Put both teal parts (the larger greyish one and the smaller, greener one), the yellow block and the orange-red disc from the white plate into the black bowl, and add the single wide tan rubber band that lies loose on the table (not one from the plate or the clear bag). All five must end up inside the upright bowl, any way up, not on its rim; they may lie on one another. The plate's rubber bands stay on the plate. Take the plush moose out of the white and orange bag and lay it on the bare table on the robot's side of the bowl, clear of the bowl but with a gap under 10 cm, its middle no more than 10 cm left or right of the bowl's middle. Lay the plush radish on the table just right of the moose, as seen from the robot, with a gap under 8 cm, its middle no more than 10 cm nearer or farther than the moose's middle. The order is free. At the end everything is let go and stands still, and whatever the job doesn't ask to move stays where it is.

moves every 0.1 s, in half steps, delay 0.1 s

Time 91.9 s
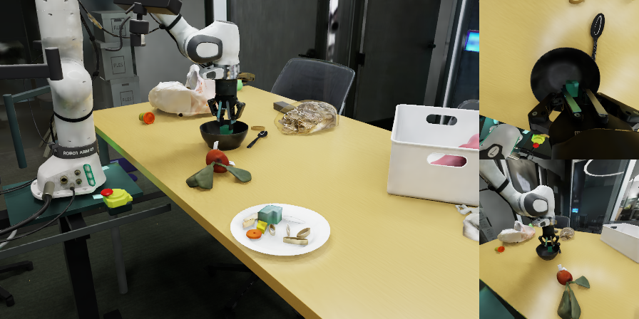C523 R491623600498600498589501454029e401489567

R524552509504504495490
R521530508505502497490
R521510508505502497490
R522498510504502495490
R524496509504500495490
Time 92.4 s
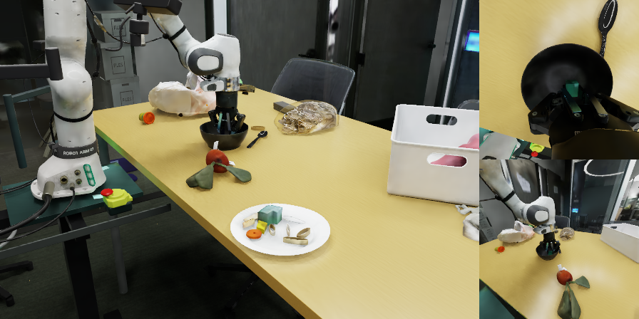C523 R491630600498600498588501453029e406491570

R524496509504500495490
R519496509
R516498507
R511500503
R507504500
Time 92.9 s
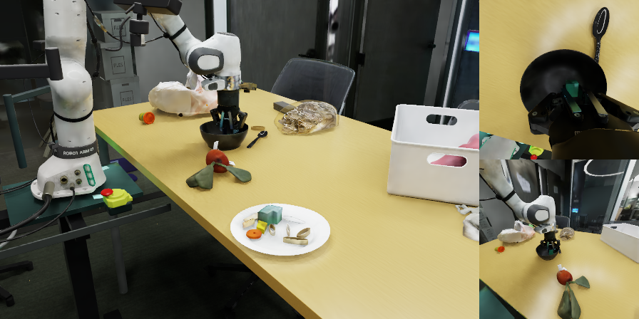C523 R493629601500600500588500453029e406491570

R503506498
R502504499
hold
hold
hold
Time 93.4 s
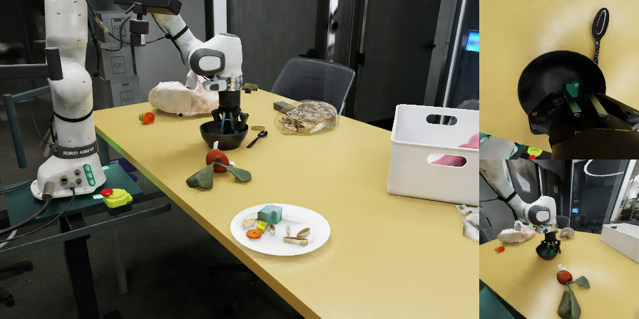C523 R494630601500600500588500453029e407491570

hold
hold
R497498499500500500514
R497498499500500500513
R497498499500500500513
R497498499500500500508
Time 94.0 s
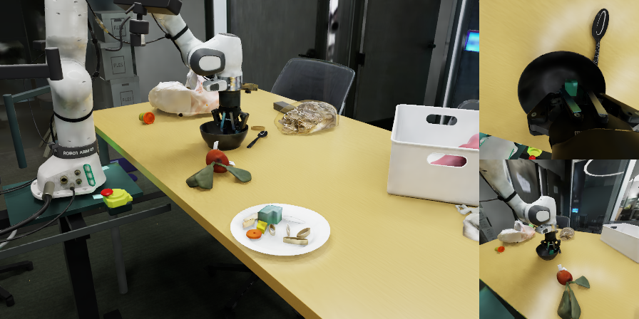C523 R494629601500600500589500453038e406491570

R497464499
R497430499
R501386478
R501350458
R510360403
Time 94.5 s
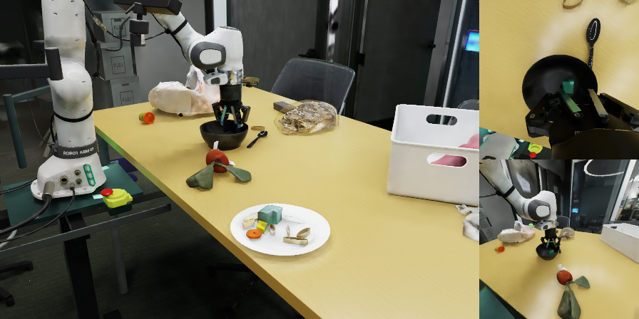C523 R496622601500600501588500453042e403490568

R517386355
R522426320497502502500
R524458305495502503500
R527478305496502505520
R529488313494502506520
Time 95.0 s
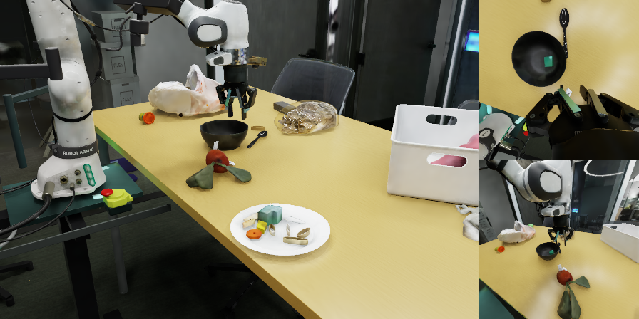C523 R502603572502600503587499451044e394487558

R531494317494502506519
R537500318494500506510
R540506319494500506500
R542512320495502508500
R545516320498502508500
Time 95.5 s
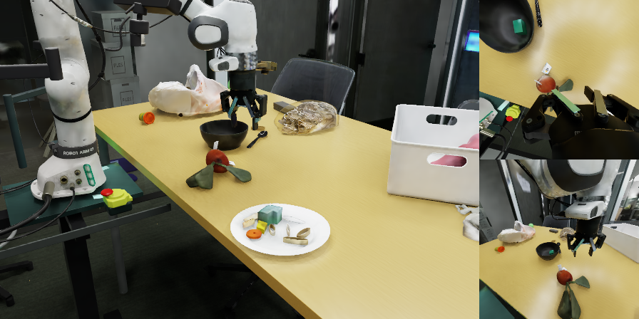C523 R508602536503600501587497450062e399488555

R548520321498502508500
R550522320498502508500
R551526322498502508500
R552530321498502508500
R552534321498500508500
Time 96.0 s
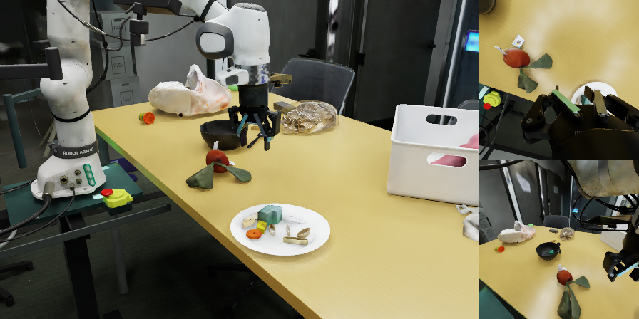C523 R516604503504600501585497448062e413494552

R551540331498500508500
R549546343499498510500
R537556390499498510500
R530564433500498507500
R521570473500498507500
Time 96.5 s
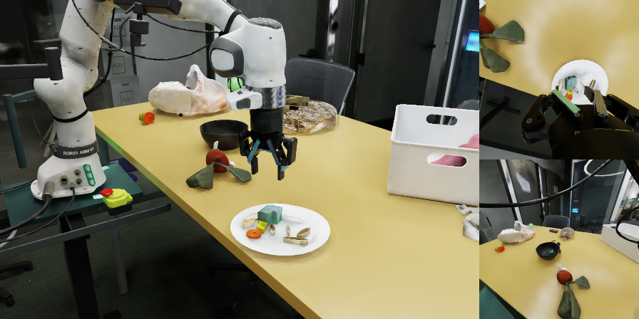C523 R522612475502600500585498447062e429505545

R516570495501498506500
R514566501
R512564497
R509562495
R508562493
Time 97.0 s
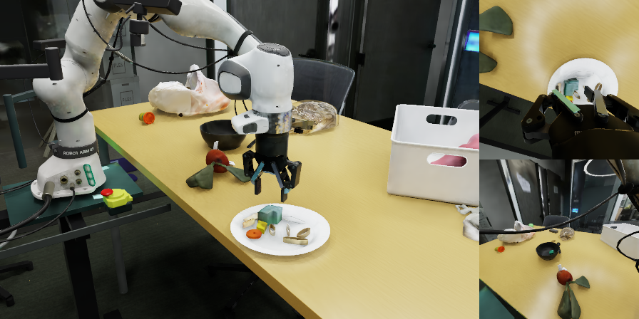C523 R523624476500600501585501448062e436511544

R506544494
R506528494
R505512497
R507502496
R507500496
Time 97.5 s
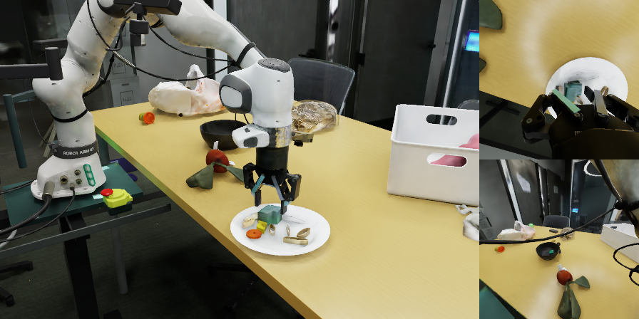C523 R523630475500600501585501448062e438514543

R505500497
R503502498
R502504499
R502504499
hold
hold
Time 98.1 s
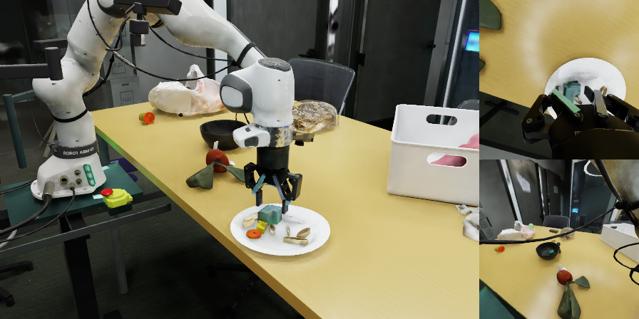C523 R523630475500600501585500448062e438514543

hold
hold
hold
hold
R500498500500500500460
R500498500500500500460
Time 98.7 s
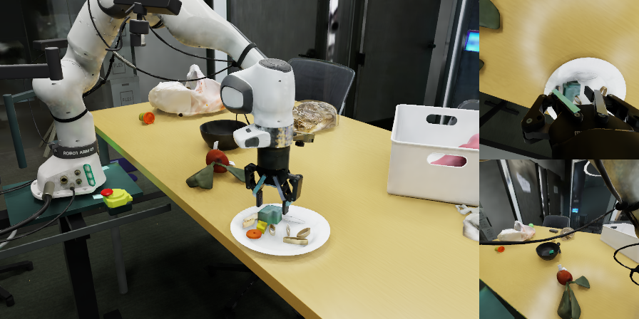C523 R524630475500600500586500448060e438514543

R498498501500500500460
R498500501500500500460
R498500501500500500460
R498500501500500500460
R498500501500500500460
